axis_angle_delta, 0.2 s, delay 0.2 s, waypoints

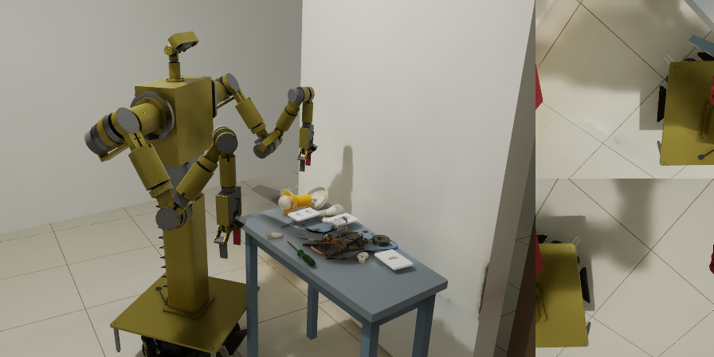R 416 -433 135, 1 0 -100, -2 -100 0, 83. L 406 423 129, -1 -2 -100, 0 -100 2, 83. Camera 995 -1674 873, -32 88 -34, 94 35 0

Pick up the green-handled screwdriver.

right rotation: 0.02 0.00 -1.00 32.1; gripper: 3.6
